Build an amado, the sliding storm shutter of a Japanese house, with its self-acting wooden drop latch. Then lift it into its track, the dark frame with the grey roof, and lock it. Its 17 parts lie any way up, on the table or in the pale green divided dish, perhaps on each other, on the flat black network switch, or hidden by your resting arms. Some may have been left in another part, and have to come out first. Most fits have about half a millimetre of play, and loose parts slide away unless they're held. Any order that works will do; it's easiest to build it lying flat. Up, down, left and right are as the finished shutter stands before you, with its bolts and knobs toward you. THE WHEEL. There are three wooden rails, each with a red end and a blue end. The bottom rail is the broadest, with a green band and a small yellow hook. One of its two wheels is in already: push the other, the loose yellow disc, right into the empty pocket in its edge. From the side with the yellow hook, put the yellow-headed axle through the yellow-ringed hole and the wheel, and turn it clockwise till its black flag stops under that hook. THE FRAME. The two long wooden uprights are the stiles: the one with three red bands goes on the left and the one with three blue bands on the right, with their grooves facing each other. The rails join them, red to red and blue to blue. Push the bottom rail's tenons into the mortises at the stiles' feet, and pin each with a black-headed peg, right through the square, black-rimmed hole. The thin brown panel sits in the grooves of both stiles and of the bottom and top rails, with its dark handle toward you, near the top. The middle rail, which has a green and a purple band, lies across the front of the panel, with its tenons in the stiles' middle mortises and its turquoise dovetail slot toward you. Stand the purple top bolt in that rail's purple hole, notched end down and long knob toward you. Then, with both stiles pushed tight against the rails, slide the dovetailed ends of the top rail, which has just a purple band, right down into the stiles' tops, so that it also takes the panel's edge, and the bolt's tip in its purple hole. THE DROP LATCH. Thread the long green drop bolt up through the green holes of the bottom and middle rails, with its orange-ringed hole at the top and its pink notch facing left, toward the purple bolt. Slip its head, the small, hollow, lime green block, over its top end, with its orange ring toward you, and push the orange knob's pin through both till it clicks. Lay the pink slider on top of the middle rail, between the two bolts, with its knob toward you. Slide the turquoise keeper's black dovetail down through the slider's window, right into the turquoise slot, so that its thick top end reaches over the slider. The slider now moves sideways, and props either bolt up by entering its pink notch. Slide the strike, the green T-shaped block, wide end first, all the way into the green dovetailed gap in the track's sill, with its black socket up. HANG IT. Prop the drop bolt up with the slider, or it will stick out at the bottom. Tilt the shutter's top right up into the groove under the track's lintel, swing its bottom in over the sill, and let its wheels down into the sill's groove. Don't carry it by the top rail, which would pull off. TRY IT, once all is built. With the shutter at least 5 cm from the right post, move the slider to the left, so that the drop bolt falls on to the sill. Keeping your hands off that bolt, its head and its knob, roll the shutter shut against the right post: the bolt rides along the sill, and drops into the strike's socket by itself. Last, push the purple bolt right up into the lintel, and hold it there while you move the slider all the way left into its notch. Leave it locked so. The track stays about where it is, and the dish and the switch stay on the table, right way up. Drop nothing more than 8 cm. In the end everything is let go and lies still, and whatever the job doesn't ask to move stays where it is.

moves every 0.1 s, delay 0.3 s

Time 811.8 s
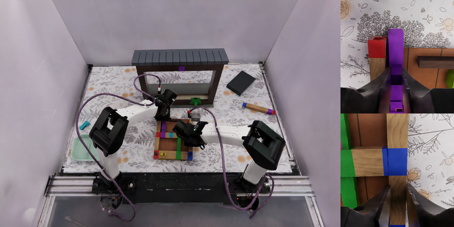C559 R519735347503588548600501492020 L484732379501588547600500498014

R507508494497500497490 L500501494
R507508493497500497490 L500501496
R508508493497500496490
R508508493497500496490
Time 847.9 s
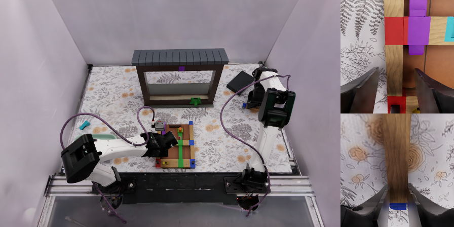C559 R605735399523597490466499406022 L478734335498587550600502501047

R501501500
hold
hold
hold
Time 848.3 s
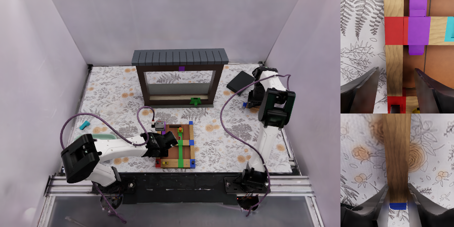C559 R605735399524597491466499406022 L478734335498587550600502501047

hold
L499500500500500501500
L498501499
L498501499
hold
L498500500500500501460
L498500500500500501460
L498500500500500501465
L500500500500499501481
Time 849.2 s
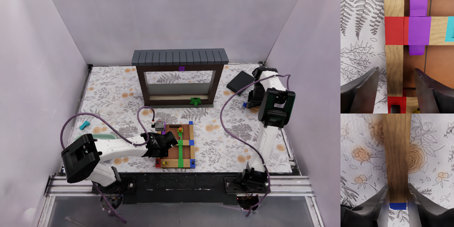C559 R605735399524596490466499406022 L478734335498587550600502501041

L500500500500499501481
L500500500500499501481
L498502498499500501490
L497504497498500502490
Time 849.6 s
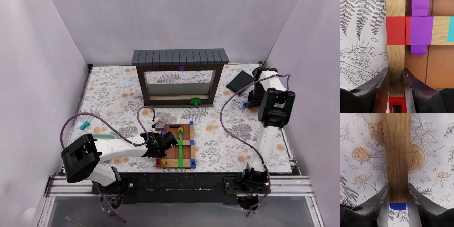C559 R605735399524596490466499406022 L478734335498587550600503500020

L496505496
L495507494497500503490
L493509493496500503490
L492510492495500504490
L493510492496500504490
L493510492496500504490
L492510492496500504490
L492510492496500504490
L492510492496500504490
L492510492496500504490
L492510492496500504490
L493510492496500504490
R500491500 L493510492496500504490
R500482500 L492510492496500504490
R500474500 L492510492496500504490
R500468499 L492510492496500504490
R499476496 L492510492496500504490
R498484493 L492510492496500504490
R498491493 L492510492496500504490
R498492494 L492510492496500504490
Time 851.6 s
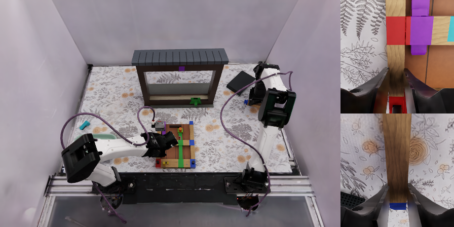C559 R606730401525597492466501406022 L478734335498587549600503500020

R499492496 L492510492496500504490
R499492497 L492510492496500504490
R500492498 L493510492496500504490
R500493499 L492510492496500504490
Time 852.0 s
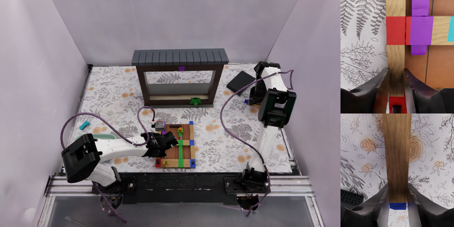C559 R605728400524596490466499406022 L478734335498587549600503500020

R500493501 L492510492496500504490
R500493502 L492510492496500504490
R500493502 L492510492496500504490
R500494502 L493510492496500504490
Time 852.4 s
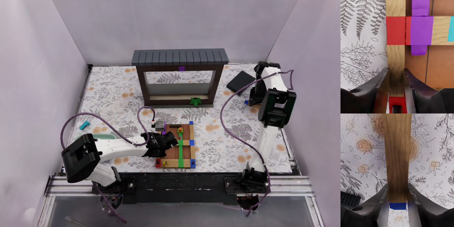C559 R605728399524596488466497406022 L478734335498587549600503500020

R500495501 L493510492496500504490
R500496501 L492510492496500504490
L492510492496500503490
L492510492496500503490
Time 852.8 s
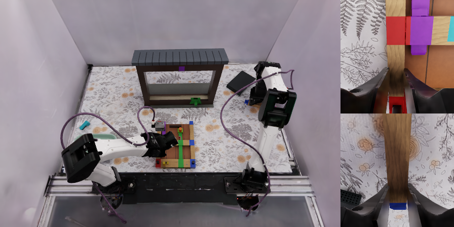C559 R605727399524596489466498406022 L478734335497587549600503500020

L492510492496500504490
L492510492496500504490
L492510492496500504490
L492510492496500503490
L492510492496500503490
L492510492496500503490
L492510492496500504490
L492510492496500504490
L492510492496500504490
R485497481498484502490 L492510492496500503490
R469492463496469505490 L492510492496500503490
R455488447495455507490 L492510492496500504490
R447481449497447509490 L492510492496500504490
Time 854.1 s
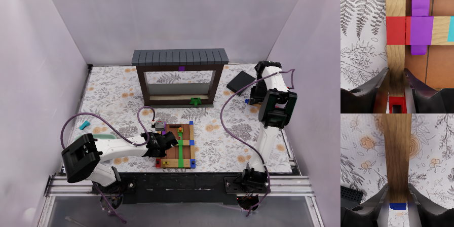C559 R605726399525596490466499406022 L478734335497587549600503500020

R444484457499443510490 L492510492496500503490
R445492460498441511490 L492510492496500503490
R446499463496441510490 L492510492496500503490
R446501465495441510490 L493510492496500503490
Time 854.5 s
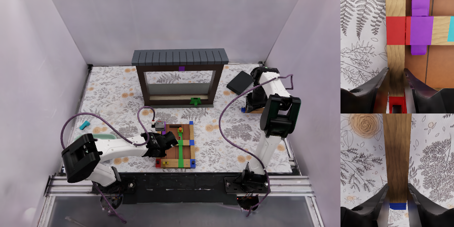C559 R595721383523597493502493400022 L478734335497587549600503500020

R447501471496442510490 L492510492496500504490
R448501473497444510490 L492510492496500504490
R454503478498449509490 L492510492496500503490
R458504482498454508490 L492510492496500503490
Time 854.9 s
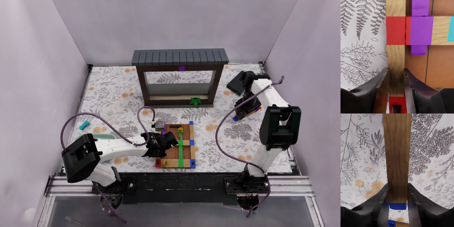C559 R580717372517598501554491416022 L478734335497587549600503500020

R463505487498459507490 L492510492496500504490
R465506489498462507490 L492510492496500504490
R466507491499463507490 L492510492496500503490
R466507492499464507490 L492510492496500503490
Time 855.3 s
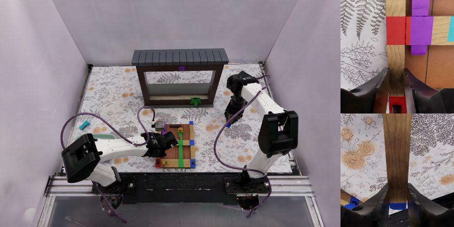C559 R567716366510599505587494451022 L478734335497587549600503500020

R466507494500464507490 L492510492496500503490
R466507495500464506490 L493510492496500503490
R465507498500465506490 L492510492496500504490
R465508500500465506490 L492510492496500503490
